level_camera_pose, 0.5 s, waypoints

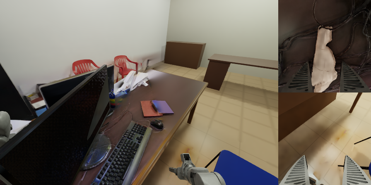R 272 843 401, 3 85 52, 100 -3 -1, 119. L -519 651 303, -9 99 15, -86 0 -51, 97. Base. Camera 670, 0 50 86, 100 0 0
R568711350503585552600497499119 L370663326491599515414500449097 B500500500

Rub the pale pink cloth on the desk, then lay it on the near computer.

L370663326491598515414500449065 B500500498
